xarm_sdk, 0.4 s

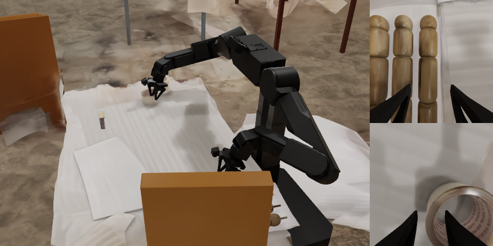R 304 -510 46, 30 10 -95, 35 -94 1, 38. L 255 279 127, 48 -6 -88, -9 -100 2, 57. Camera 823 1425 1239, -28 -78 -56, -94 34 0
right.set_servo_cartesian([303.8, -509.7, 45.8, 179.2, -18.2, 20.8])
right.set_gripper_position(325)
left.set_servo_cartesian([255.3, 278.6, 126.8, 178.7, -28.9, -4.3])
left.set_gripper_position(484)

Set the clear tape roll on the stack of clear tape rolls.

right.set_servo_cartesian([305.5, -508.6, 41.6, 179.2, -18.8, 20.9])
right.set_gripper_position(338)
left.set_servo_cartesian([256.8, 280.5, 133.7, 179.9, -30.0, -4.9])
left.set_gripper_position(497)
